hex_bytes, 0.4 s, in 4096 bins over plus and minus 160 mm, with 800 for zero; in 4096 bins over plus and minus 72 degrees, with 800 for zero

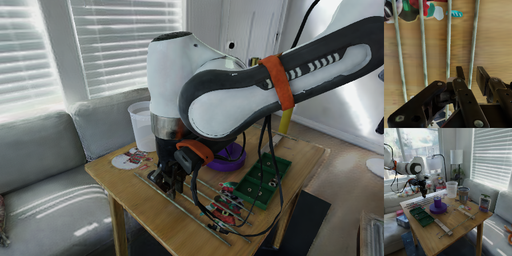R -33 389 396, 0 100 1, -66 1 -75, 23. Camera 424, 1 48 88, 100 -2 0

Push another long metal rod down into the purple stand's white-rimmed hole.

800800800800800800BCD
